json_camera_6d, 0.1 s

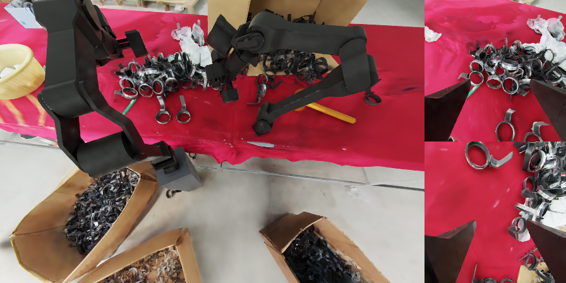R 23 -232 515, -35 6 94, -26 -97 -3, 74. L -320 -303 435, -28 -37 89, 93 -34 15, 86. Camera 546, 0 -40 -92
{"right": {"position": [0.023, -0.232, 0.515], "rotation": [-0.902, 0.251, -0.352, -0.256, -0.966, -0.033], "gripper": 0.074}, "left": {"position": [-0.320, -0.303, 0.435], "rotation": [-0.249, -0.863, -0.440, 0.927, -0.344, 0.150], "gripper": 0.086}}

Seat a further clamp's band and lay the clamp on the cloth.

{"right": {"position": [0.075, -0.257, 0.519], "rotation": [-0.975, -0.122, -0.187, 0.098, -0.986, 0.133], "gripper": 0.074}, "left": {"position": [-0.320, -0.303, 0.435], "rotation": [-0.248, -0.863, -0.441, 0.927, -0.343, 0.150], "gripper": 0.086}}
